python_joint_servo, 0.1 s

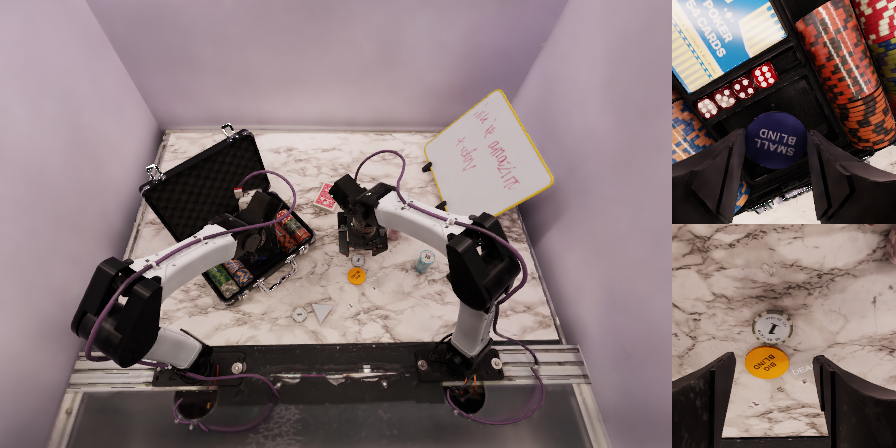R joints 40 106 78 -51 10 36, 278 -81 57, 24 -1 -97, 3 -100 1, 62. L joints -31 84 51 -31 -20 -37, 287 183 58, 52 9 -85, 19 -98 1, 47. Camera -135 12 889, 51 -3 -86, -2 -100 2
right.servo_j([0.690, 1.849, 1.364, -0.897, 0.167, 0.636])
right.gripper.move(0.062)
left.servo_j([-0.537, 1.473, 0.884, -0.538, -0.347, -0.652])
left.gripper.move(0.047)

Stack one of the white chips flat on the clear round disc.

right.servo_j([0.689, 1.882, 1.300, -0.788, 0.165, 0.634])
right.gripper.move(0.061)
left.servo_j([-0.528, 1.521, 0.826, -0.442, -0.332, -0.657])
left.gripper.move(0.037)
